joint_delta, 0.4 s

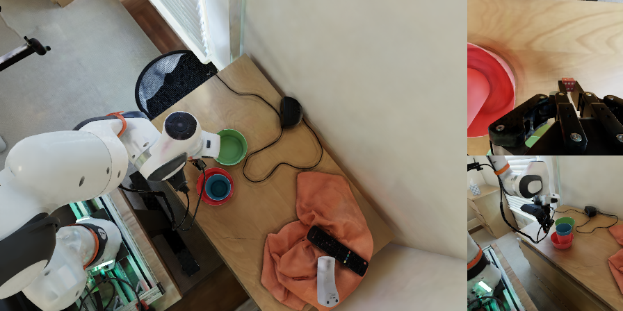R joints 11 7 0 -155 1 159 2, 378 70 38, -8 -1 -100, -12 99 0, 14. Camera 408 -140 1065, 9 14 -99, 85 -53 0

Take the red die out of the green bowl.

R499530500506502524497486
